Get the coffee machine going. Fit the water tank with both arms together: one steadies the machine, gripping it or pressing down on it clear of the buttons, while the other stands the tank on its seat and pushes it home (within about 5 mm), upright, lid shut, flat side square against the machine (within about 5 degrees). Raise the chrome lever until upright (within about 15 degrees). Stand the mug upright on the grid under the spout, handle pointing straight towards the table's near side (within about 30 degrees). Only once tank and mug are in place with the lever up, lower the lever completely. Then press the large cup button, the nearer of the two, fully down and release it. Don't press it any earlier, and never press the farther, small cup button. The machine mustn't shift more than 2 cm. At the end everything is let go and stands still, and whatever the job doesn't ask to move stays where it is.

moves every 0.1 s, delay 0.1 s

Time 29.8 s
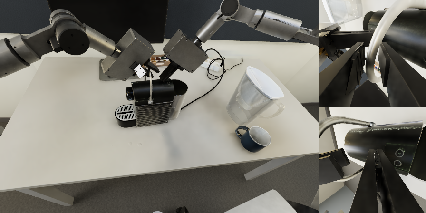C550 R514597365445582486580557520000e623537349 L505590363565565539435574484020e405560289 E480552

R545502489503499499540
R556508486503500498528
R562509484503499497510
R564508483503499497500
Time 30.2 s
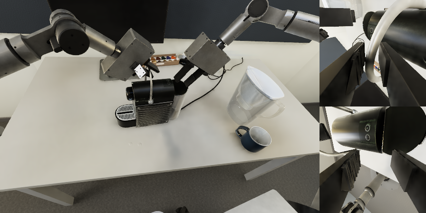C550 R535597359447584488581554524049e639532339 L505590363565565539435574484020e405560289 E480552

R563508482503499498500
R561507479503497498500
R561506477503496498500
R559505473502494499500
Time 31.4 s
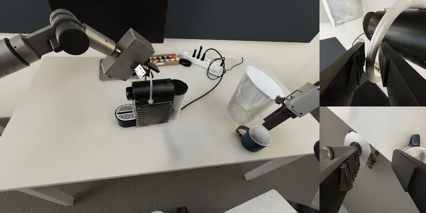C550 R610607322460590484562539568050e672537271 L505590363565565539435574484020e405560289 E480552

R532550495527482499500
R522545499524486500500e481553441
R513538502519490501500e478548454
R507525504514493501500
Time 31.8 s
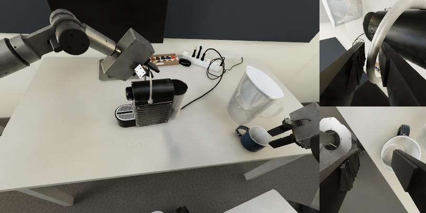C550 R623626319463592508541509591050e667554246 L505590363565565539435574484020e405560289 E480552

R504515501507497501500
R502507500503499501500
hold
hold
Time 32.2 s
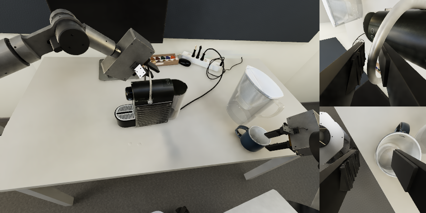C550 R625632320461591515536500593050e663562238 L505590363565565539435574484020e405560289 E480552

hold
hold
R500505502500499500478
R499509504500499500478
R497515505500499500494
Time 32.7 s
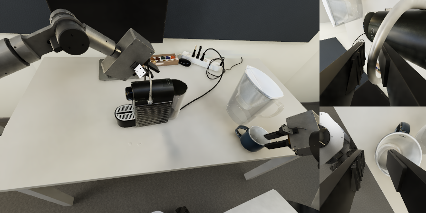C550 R625633321461591515536500593032e663563239 L505590363565565539435574484020e405560289 E480552

R496521506
R495523504500499500500
R494522502
R495517502
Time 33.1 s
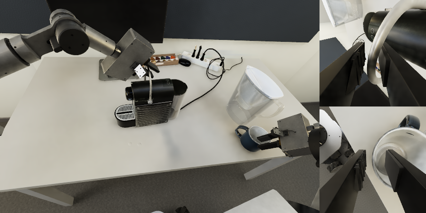C550 R623642323461591515535499594030e663568241 L505590363565565539435574484020e405560289 E480552

R497512501
R499506500
hold
hold
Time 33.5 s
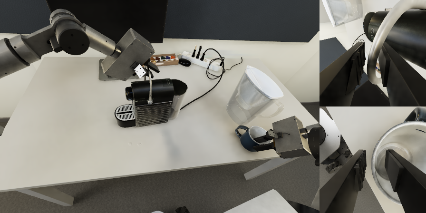C550 R622646323461591515535499594030e662571242 L505590363565565539435574484020e405560289 E480552

hold
R500500500500500500471
R500500500500500500471
R500501500500500500492
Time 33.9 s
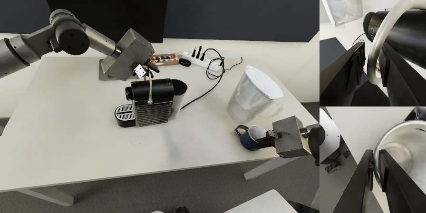C550 R622646323461591515534499594009e662571242 L505590363565565539435574484020e405560289 E480552

R500501500500500500492
R500500500499500500492
R500494500
R500488500
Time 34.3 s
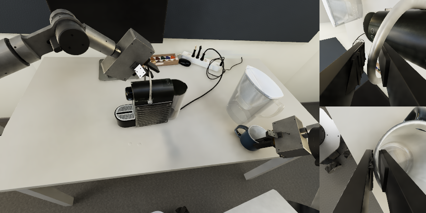C550 R622645323461591515535500594009e662570242 L505590363565565539435574484020e405560289 E480552

R498488493500496500492
R496490487500492500492
R492498478500484499492
R489505470500478499492
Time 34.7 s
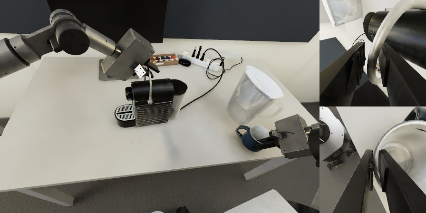C550 R621641319460591511525499597009e663568242 L505590363565565539435574484020e405560289 E480552

R478506478500475500492
R468506489500472500492
R457503505500467500492
R450499519500464500492
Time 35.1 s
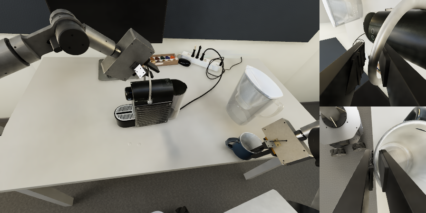C550 R610644311459591493484500599009e666568252 L505590363565565539435574484020e405560289 E480552

R457494531501467501492
R466490536501471500492
R475493531501478500492
R482496524501484500492
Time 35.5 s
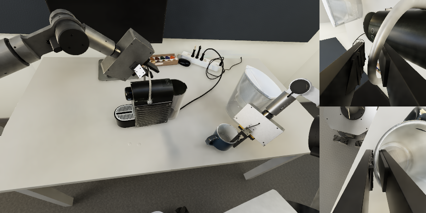C550 R592642322466591475441500581009e668573289 L505590363565565539435574483020e404560288 E480552

R490505513500491500492
R495511507501496500492
R498512502
R499511501
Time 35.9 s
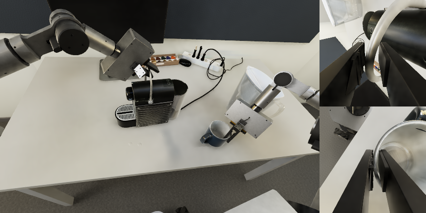C550 R589644327470591472432500573009e665575302 L505590363565565539435574484020e405560288 E480552

R500506500500500500522
R500501500500500500522
R501501500499500500506
hold
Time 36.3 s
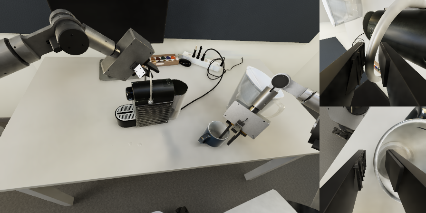C550 R588646327469591472431499573030e664576302 L505590363565565539435574484020e405560288 E480552

hold
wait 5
R501494501
R502488502
R504475504
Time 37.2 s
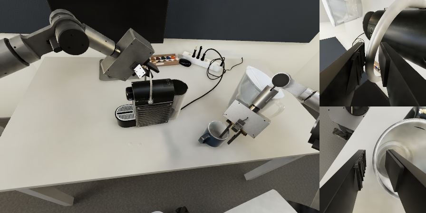C550 R589644328469591472432499573030e665574303 L505590363565565539435574484020e405560288 E480552

R506464506
R504454508504505495500
R500448508508509491500
R491456511510507489500
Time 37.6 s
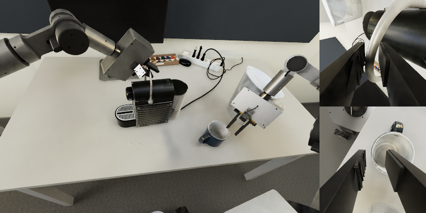C550 R590627331472593477436500577030e665564306 L505590363565565539435574484020e405560289 E480552

R484466513510506487500
R472482517512503484500
R462496521514500481500e415338561
R467509512514501475500e367363557
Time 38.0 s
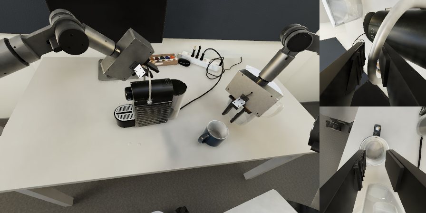C550 R579615337488599495444497583030e652532323 L505590363565565539435574483020e404560288 E480552

R465519502514502473500e340419548
R473529484512503473520
R479534473512506474520
R484530473510505479500
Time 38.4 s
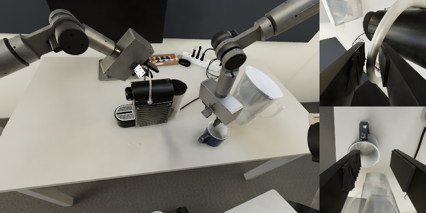C550 R565624335527595515451500587049e592499339 L505590363565565539435574483020e404560288 E480552

R488526476508504483500
R492518484506503489500
R495511490503501494500
R499504496501501497500
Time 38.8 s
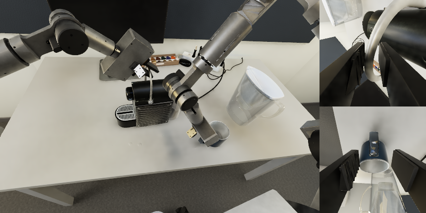C550 R560633327548584523457500590051e554510335 L505590363565565539435574483020e404560288 E480552

R500501498
hold
hold
R502506501
R503511502
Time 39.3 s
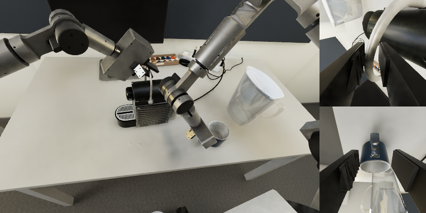C550 R560634326549584523458500591051e551512335 L505590363565565539435574483020e404560288 E480552

R506520503500499499500
R509528503
R510526503499499500490
R510521503499499500490
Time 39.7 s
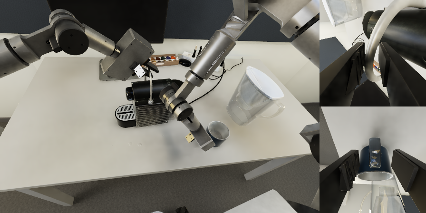C550 R563644328549584523456501590044e549519337 L505590363565565539435574483020e404560288 E480552

R509515503
R508511502
R504506501
hold
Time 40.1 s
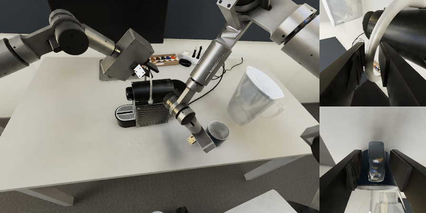C550 R566649329549584523456501590042e548523338 L505590363565565539435574483020e404560288 E480552

hold
hold
R500500499500500500460
R500500500500500500460
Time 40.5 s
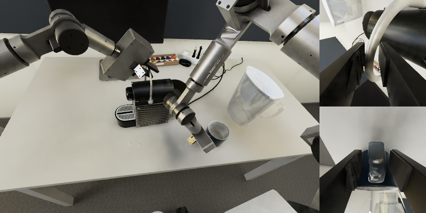C550 R566649329549584523456501590032e548523338 L505590363565565539435574483020e404560288 E480552

R500500500500500500480
R500500499500500500479
R500500500500500500479
R501494500
R500488500
R495478498499499499490
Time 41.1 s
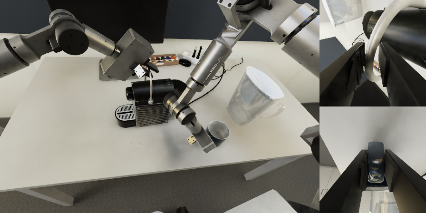C550 R566648329549584523456500590022e549521338 L505590363565565539435574483020e404560288 E480552

R491470496499498499490
R475476492498493499490
R462483487496489497490
R452485482495486497490
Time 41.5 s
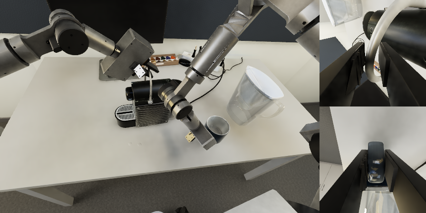C550 R557636325550583525447506585022e547515333 L505590363565565539435574483020e404560288 E480552

R446484481496484498490
R444484482498482503490
R443485484499479506490e485495480
R442484486502477509490e489493482
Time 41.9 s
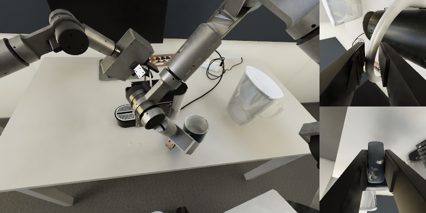C550 R535630318542585532428509569022e539513325 L505590363565565539435574483020e404560288 E480552

R441485486502476513490
R442484487502474513490
R442483488503474513490
R443483488503475514490
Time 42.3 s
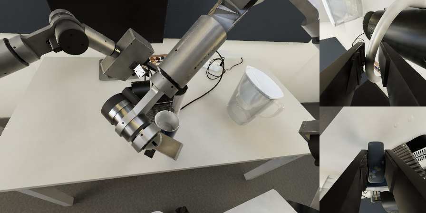C550 R509624312510589545408491537022e536508317 L505590363565565539435574483020e404560288 E480552

R443483488503474514490e502494495
R443484490503475513490e502499502
R443486490502476513490
R450493504502482512490
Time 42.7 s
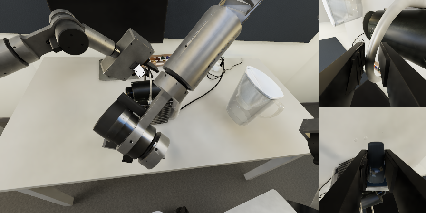C550 R484617307473585545405470498022e537505314 L505590363565565539435574483020e404560288 E480552

R457499518502487511490
R468509535501494509490e506519527
R477517547500500507490e508526532
R487519545499503505490
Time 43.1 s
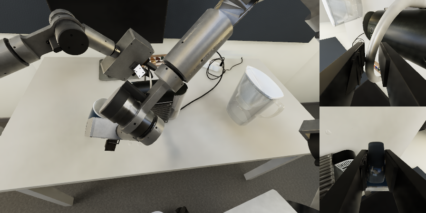C550 R466618317452578541412455482022e539509321 L505590363565565539435574483020e404560288 E480552

R494518540499505503490
R497513527499504502490
R498508516
R499503507
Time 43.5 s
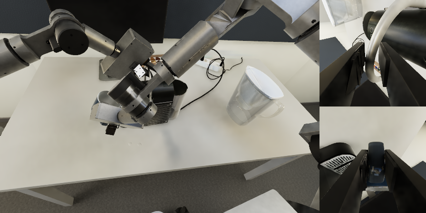C550 R463624331451576542414451487022e541516328 L505590363565565539435574483020e404560288 E480552

hold
hold
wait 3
R504503503
R509505506
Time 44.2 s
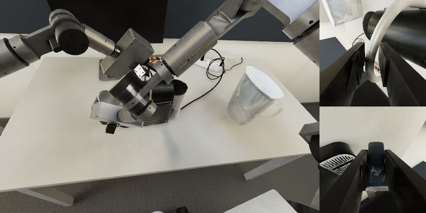C550 R463625332451576542414451487022e542517329 L505590363565565539435574483020e404560288 E480552

R514506508
R516506508
R517503507
R517501505
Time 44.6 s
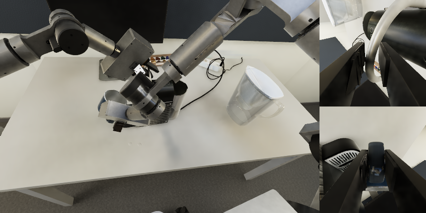C550 R469627336451576542414451488022e545516332 L505590363565565539435574483020e404560288 E480552

R512501503500500498490
R509502503500500496490
R506504502503500489490
R503506501505500481490
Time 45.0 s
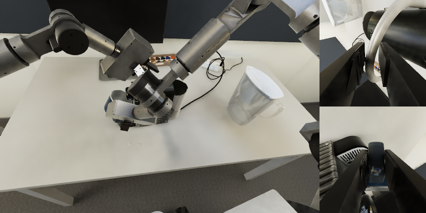C550 R474628337456579543411457487022e546515332 L505590363565565539435574483020e404560288 E480552

R502508499505501479490
R504510500506501478490
R504510499505500481490
R503509499503500485490
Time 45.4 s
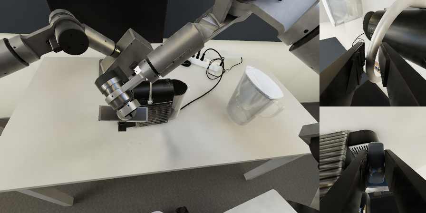C550 R476631338482584551402489485022e536518324 L505590363565565539435574483020e404560288 E480552

R502508499502500491490e491519499
R500507499e498515505
R500505499499500500521
R501502500500500500521
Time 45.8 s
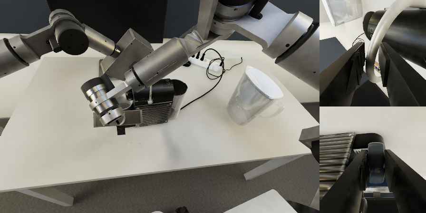C550 R477634338492584553401500484027e532525322 L505590363565565539435574483020e404560288 E480552

R500500500500500500509
hold
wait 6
R501499494
R502498488
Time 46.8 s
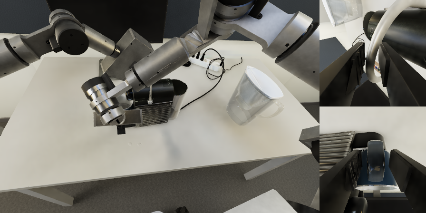C550 R477633338491584554401500484043e532525322 L505590363565565539435574483020e404560288 E480552

R502493475499499501500
R502488465498498502500
R502482470495496504460e510488506
R502478479493495506460e520485517
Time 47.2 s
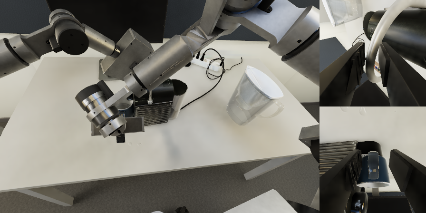C550 R478629326488585551402497482029e533520321 L505590363565565539435574483020e404560288 E480552

R515478494492497507485
R528477508491498507500
R539474516489498508500
R545471519488498510500
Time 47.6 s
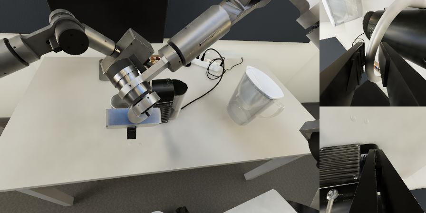C550 R486619325477589538404484478000e551512332 L505590363565565539435574483020e404560288 E480552

R548469522487499511500
R548468521487499511500
R545470524487498510500
R542471528486498511500
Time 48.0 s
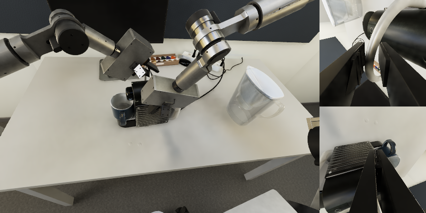C550 R506606333462590518409466478000e593507344 L505590363565565539435574483020e404560289 E480552

R528479539486497510500
R515485548487496509500
R503492550488496507500
R495498551490495505500
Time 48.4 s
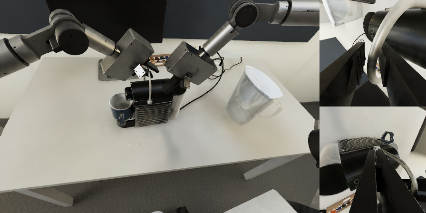C550 R516597351448585497417449479000e623519345 L505590363565565539435574483020e404560288 E480552

R491505536493496503500
R489510524495498503500
R491513511497498501500
R493514502
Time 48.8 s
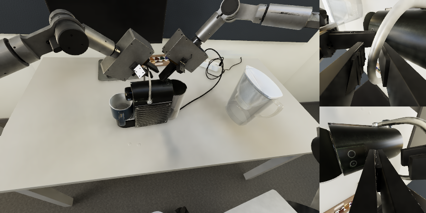C550 R512598365444582486421443479000e619525348 L505590363565565539435574483020e404560288 E480552

R495507499
R499502499
hold
hold
